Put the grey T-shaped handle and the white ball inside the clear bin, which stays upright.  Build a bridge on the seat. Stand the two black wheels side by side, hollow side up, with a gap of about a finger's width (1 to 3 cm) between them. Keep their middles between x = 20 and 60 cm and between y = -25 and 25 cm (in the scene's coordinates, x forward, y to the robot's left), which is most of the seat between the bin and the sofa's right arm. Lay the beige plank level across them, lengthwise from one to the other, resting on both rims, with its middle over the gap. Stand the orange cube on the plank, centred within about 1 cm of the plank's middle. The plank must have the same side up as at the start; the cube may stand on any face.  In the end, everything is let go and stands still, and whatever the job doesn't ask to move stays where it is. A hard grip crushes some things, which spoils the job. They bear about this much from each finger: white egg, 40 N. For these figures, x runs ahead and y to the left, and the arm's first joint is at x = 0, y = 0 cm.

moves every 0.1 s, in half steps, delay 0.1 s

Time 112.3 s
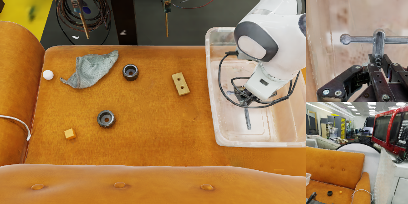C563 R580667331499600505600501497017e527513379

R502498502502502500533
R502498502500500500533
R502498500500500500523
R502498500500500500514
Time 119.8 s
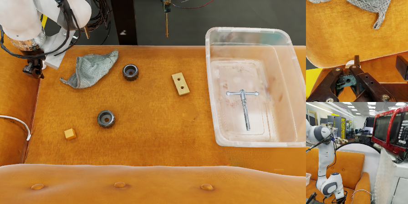C563 R407655360478597512477507403061e451491363

R453482552527466477500
R435478560532462474500
R438488553522474480500
R451500541515484489500
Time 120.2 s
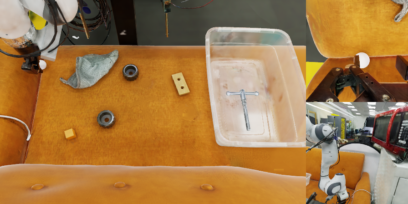C563 R401654367485597520494520402061e444489365

R475506523507492495500
R493508513505496497500
R502508502
R502508500
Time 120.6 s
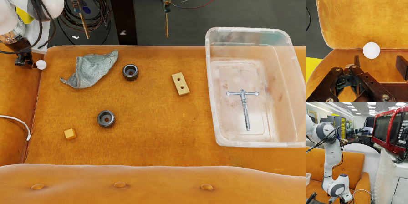C563 R396654371488597523499523403061e438487368

R502508500
R502506500
R500506500
R498506498
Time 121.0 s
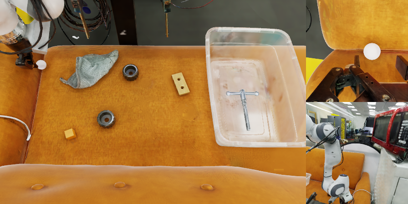C563 R397654372488597524499524403061e438488368

R498504500
hold
hold
hold
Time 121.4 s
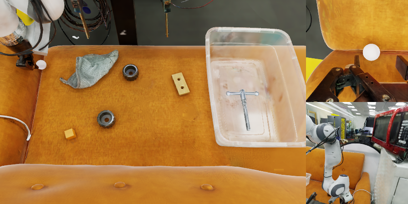C563 R397655371489596524500524403061e438489368

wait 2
R495518503
R493538507
R491558513
R489574516
R489570516
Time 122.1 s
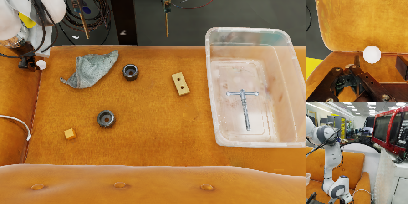C563 R397659372488596525501525403061e438492368

R487562512
R488546508
R489532506496504501500
R489520502496504501500
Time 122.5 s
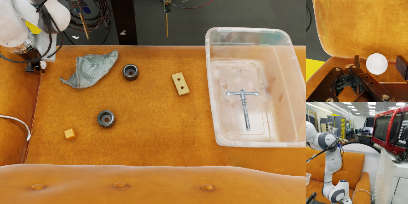C563 R396667375488596526502526404061e437500368

R492510498494504501500
R495506497494504501500
R496504497494504501500
R496504497494504501500
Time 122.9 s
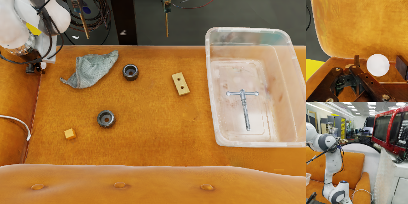C563 R395668376488596526501526404061e437502369

R496504497496504501500
R498504498496504501460
R501504496496502501460
R503502496496502501460
R505502497498502500460
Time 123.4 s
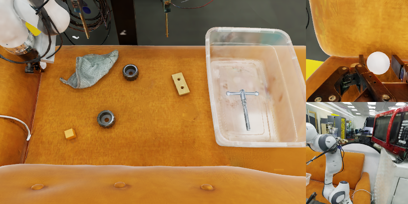C563 R394669375488596525500525403042e436502369

R504500499500500500463
R504500499500500498465
R504500499500500498465
R504500499500500498465
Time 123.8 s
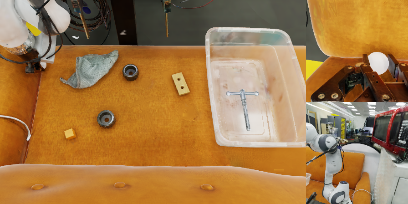C563 R394669375488596524499524403035e436502369

R504500499
R504500499
R504500499
R504500499
R508476502
R510452502
R526406491500498498490
R539362481
R565326471500490498490
R589306463500484498490
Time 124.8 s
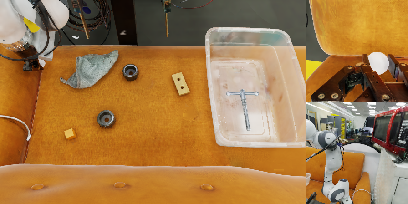C563 R397659371488597522500522402035e439492368

R621306470500478498490
R639314482501472496490
R654332495501466496490
R657346502499462496490
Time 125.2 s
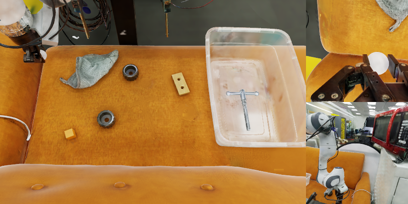C563 R412639363488597519510521403035e450473367

R662362507499458496490
R664374507497456495490
R668388506497454495490
R673398503497454495490
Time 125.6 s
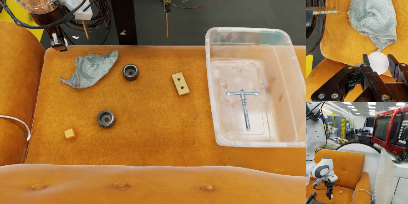C563 R436623361487598515530519407035e467456370

R677410504497454495490
R677420502495454493490
R679432502495456493490
R677440502497458493490
